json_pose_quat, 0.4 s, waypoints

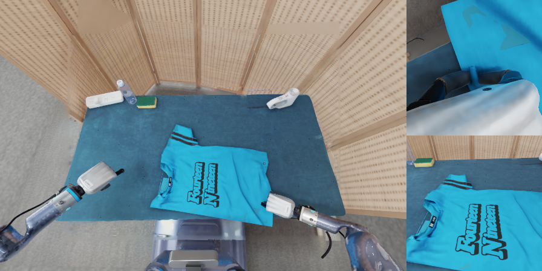R 211 -348 6, 1 0 -100, 39 92 0, 8, tips 15 97 117, 1 107 146, -5 80 82, -21 79 76, -36 78 70. L 301 358 158, 5 -3 -100, 78 -62 6, 54, tips -9 84 135, 3 132 153, 12 75 84, 26 81 77, 40 82 66. Camera 227 -18 859, 37 0 -93, 2 -100 1
{"right": {"position": [0.211, -0.348, 0.006], "rotation": [0.006, 0.198, 0.980, 0.001], "gripper": 0.008, "thumb": [0.015, 0.097, 0.117], "index": [0.001, 0.107, 0.146], "middle": [-0.005, 0.080, 0.082], "ring": [-0.021, 0.079, 0.076], "little": [-0.036, 0.078, 0.070]}, "left": {"position": [0.301, 0.358, 0.158], "rotation": [0.025, 0.900, 0.436, 0.015], "gripper": 0.054, "thumb": [-0.009, 0.084, 0.135], "index": [0.003, 0.132, 0.153], "middle": [0.012, 0.075, 0.084], "ring": [0.026, 0.081, 0.077], "little": [0.040, 0.082, 0.066]}}

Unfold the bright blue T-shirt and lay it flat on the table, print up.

{"right": {"position": [0.211, -0.347, 0.005], "rotation": [0.007, 0.199, 0.980, 0.001], "gripper": 0.000}, "left": {"gripper": 0.060, "thumb": [-0.009, 0.084, 0.134]}}
